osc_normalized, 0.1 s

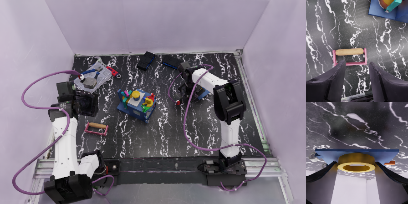R 420 -210 54, 16 -20 -97, 79 62 1, 60. L 228 315 205, 62 -17 -77, -26 -97 0, 36. Camera -178 29 962, 50 1 -87, -1 -100 -1

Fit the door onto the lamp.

[0.000, 0.000, 0.000, 0.000, 0.000, 0.000, 0.55, 0.000, 0.000, 0.000, 0.000, 0.000, 0.000, 0.16]
